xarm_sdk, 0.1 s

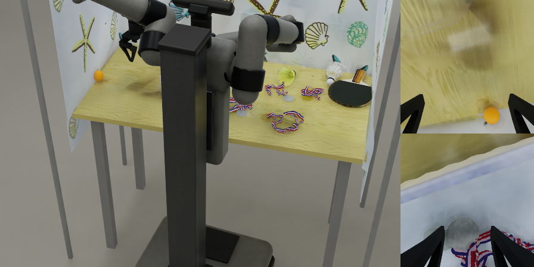R 309 130 31, -1 -1 -100, 54 84 -1, 49. L 319 353 134, 0 0 -100, -98 18 0, 89. Base. Camera -1503 -576 1332, 74 28 -61, 35 -94 0
right.set_servo_cartesian([308.9, 129.7, 30.9, -179.5, -0.2, 147.2])
right.set_gripper_position(458)
left.set_servo_cartesian([319.2, 353.3, 133.6, -179.9, 0.0, -100.4])
left.set_gripper_position(841)
base.move(0.0, 0.0, 0.0)

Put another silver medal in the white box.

right.set_servo_cartesian([307.9, 131.8, 31.6, -179.7, -0.2, 147.5])
right.set_gripper_position(466)
left.set_servo_cartesian([319.2, 353.3, 133.6, -180.0, 0.0, -100.4])
base.move(-0.1, 0.2, 0.0)
